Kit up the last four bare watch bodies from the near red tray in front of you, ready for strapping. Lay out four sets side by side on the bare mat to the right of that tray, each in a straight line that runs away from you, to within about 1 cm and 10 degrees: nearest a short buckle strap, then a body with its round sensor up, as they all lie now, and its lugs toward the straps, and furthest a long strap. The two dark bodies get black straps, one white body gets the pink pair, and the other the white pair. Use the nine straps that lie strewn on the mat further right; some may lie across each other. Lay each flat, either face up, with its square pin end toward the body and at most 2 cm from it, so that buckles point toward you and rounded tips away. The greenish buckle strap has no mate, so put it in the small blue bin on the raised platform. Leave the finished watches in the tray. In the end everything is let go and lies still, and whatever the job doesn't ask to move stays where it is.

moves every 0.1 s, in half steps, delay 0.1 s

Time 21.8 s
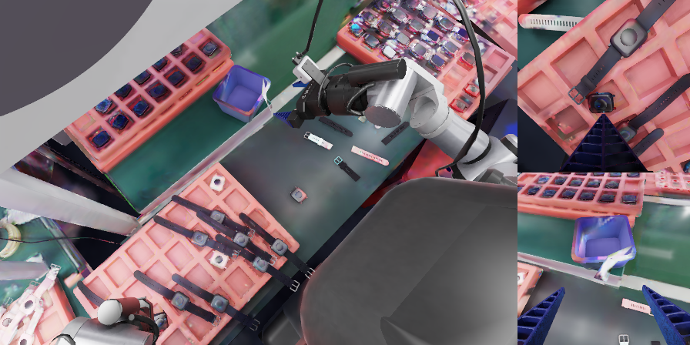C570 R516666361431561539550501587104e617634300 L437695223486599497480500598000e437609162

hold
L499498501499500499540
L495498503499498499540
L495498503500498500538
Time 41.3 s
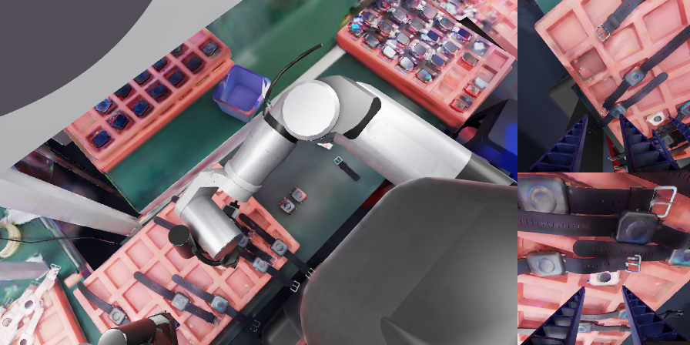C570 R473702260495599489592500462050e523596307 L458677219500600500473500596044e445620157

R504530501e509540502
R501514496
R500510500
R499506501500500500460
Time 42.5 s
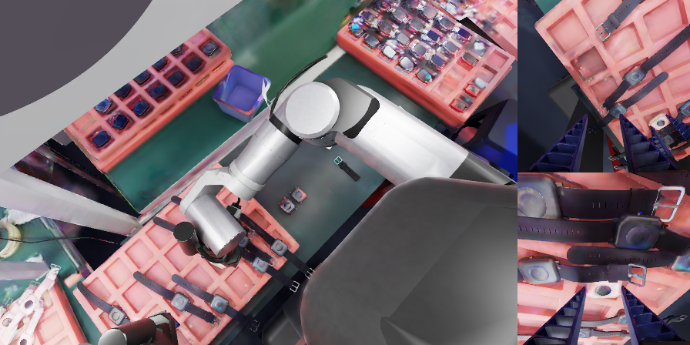C570 R474702261495599488592500461047e524599309 L458677219500600500473500596044e445620157

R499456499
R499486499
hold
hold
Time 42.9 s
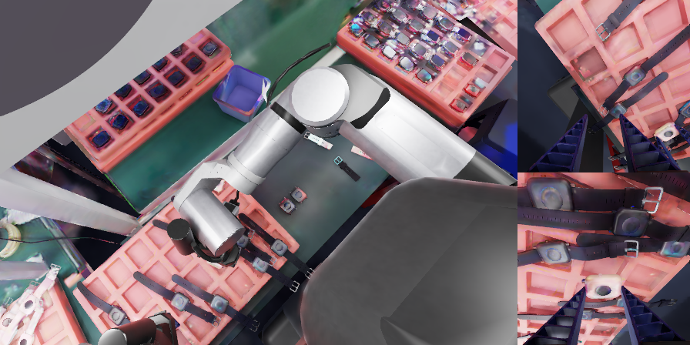C570 R473695260494599487592500462047e525594311 L458677219500600500473500596044e445620157

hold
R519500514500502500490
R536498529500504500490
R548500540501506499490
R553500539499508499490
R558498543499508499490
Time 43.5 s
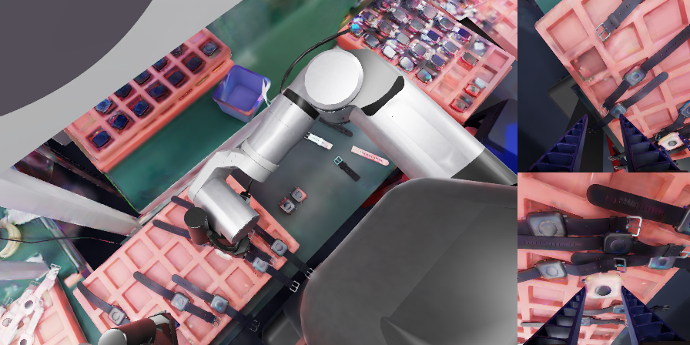C570 R480695267494599488591500458047e531592316 L458677219500600500473500596044e445620157

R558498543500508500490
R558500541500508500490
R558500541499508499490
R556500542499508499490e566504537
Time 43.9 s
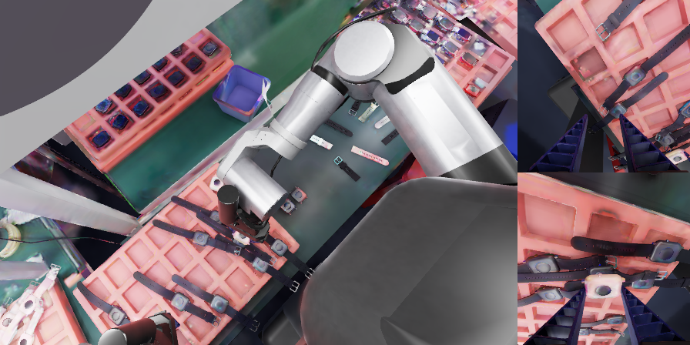C570 R492694276493599488588500452047e542589325 L458677219500600500473500596044e445620157

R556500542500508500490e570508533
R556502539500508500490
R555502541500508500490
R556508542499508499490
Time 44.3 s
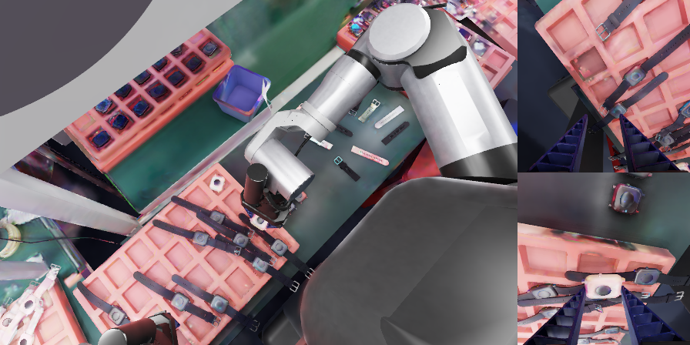C570 R503694286492599489584501447047e556588331 L458677219500600500473500596044e445620157

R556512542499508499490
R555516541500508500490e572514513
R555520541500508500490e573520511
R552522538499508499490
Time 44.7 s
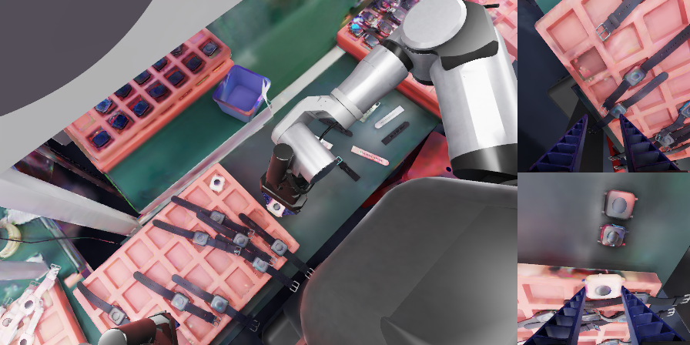C570 R514697295492599490581500441047e569588334 L458677219500600500473500596044e445620157

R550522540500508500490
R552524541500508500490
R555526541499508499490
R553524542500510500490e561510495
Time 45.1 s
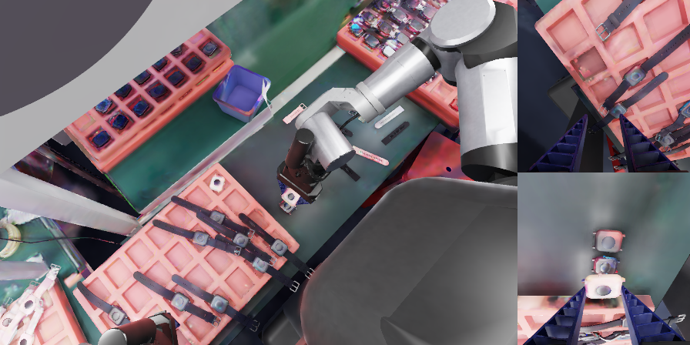C570 R524701304491599490578500437047e581589334 L458677219500600500473500596044e445620157

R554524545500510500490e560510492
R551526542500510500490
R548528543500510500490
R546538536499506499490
